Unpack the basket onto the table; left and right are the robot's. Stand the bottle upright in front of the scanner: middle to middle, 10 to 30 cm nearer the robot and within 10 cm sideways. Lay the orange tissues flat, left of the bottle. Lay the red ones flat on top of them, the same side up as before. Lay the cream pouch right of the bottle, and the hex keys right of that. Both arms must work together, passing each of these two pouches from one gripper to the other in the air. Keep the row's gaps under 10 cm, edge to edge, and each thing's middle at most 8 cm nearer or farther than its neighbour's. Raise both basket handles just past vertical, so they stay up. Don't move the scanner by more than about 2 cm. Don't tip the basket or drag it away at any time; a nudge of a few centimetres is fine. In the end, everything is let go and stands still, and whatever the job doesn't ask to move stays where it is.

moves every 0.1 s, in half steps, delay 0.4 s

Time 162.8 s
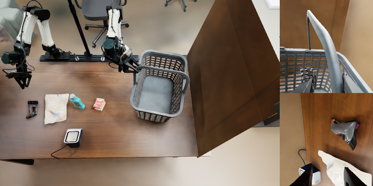C563 R318759392501561421501579561037 L505700387588501453454479414033

L502502502498500500530
L500500500498500500515
L498498498
L496496498
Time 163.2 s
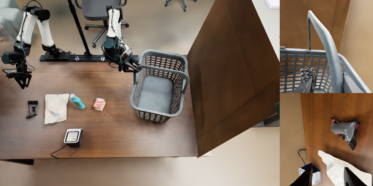C563 R318759392501561421501579561037 L505700388588500453454478414040

L496496498
L490496500
L484496502
L466496508
L450496514
L440498524
L440500536
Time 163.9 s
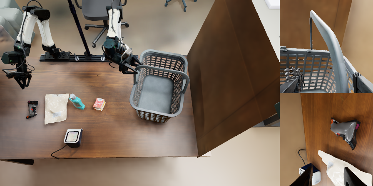C563 R318759392501561421501579561037 L506700389589500454455477413062

L458502554502500502500
L475504566502498506500
L503502576496500512495
L517498576490504518495
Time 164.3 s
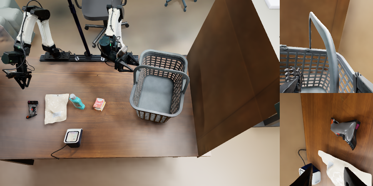C563 R318759392501561421501579561037 L499699391588499453454476415062

L520500560486506520500
L530500550482508526493
L536504542484512530493
L536498538482516534500
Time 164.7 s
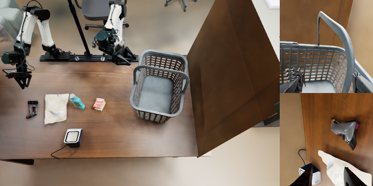C563 R318759392501561421501579561037 L496699403588503453455479413059

L536484536474520536492
L540480532474522538492
L534486524478526536500
L532488516480530536493
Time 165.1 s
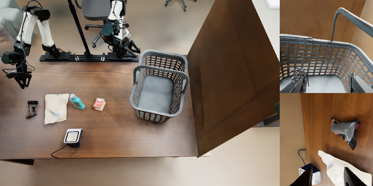C563 R318759392501561421501579561037 L502701415589511455459474413052

L532490514480536536493
L528492508482538534500
L524492502480542532494
L526492498480546532494
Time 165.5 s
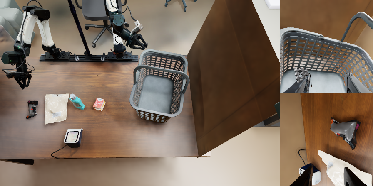C563 R318759392501561421501579561037 L515700428586523454466457416043

L526494494482546530500
L528496492480548528500
L530492494478548526500
L528488498478544520500
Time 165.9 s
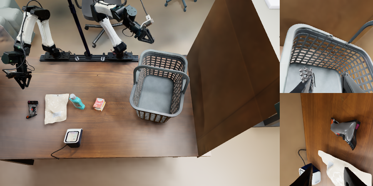C563 R318759392501561421501579561037 L526700438580533450474445421034

L534486498476542518500
L542492502474540520500
L538484500476536514500
L544490498474536516500
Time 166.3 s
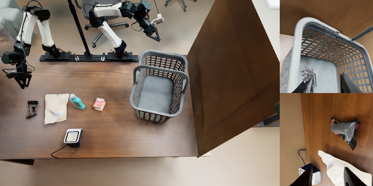C563 R318759392501561421501579561037 L536704444568544441480434428032

L550492498474534516500
L544488498476528510500
L548494492476528512500
L552494490474528514500
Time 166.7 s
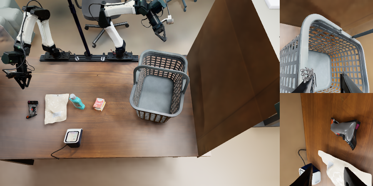C563 R318759392501561421501579561037 L544708448554548431485425436032

L544490490478524506500
L538504488480520504500
L528502484482518502500
L522496486484514500500
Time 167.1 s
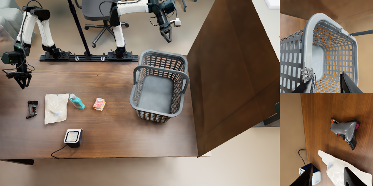C563 R318759392501561421501579561037 L552711449540548421491417445032

L516506486488512500500
L508506486490510498500
L506508486490508498500
L506508486490508498500
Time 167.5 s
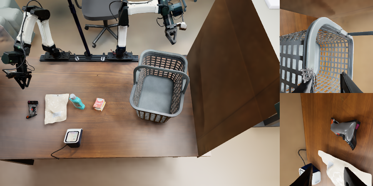C563 R318759392501561421501579561037 L560715449528544415495412452032

L502516484490508502500
L500516484490508502500
L498520484490508502500
L498518482490508502500
